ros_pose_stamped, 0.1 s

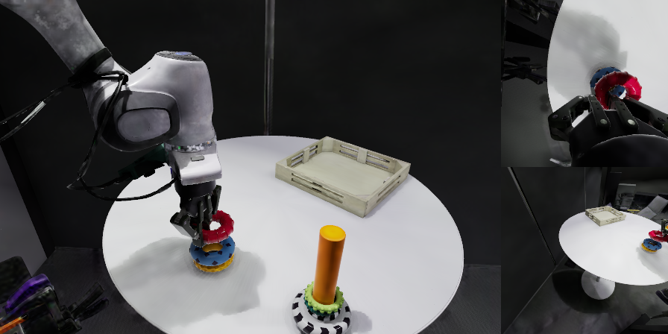R 465 -51 94, 1 0 -100, 94 34 1, 23. Camera 187 -481 528, 61 63 -48, 72 -69 -1
pose: {position: {x: 0.4648, y: -0.0511, z: 0.0944}, orientation: {x: 0.573, y: 0.819, z: 0.002, w: 0.002}}
gripper: {position: 0.0231}

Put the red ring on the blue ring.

pose: {position: {x: 0.4662, y: -0.0514, z: 0.0800}, orientation: {x: 0.574, y: 0.819, z: 0.000, w: 0.001}}
gripper: {position: 0.0005}
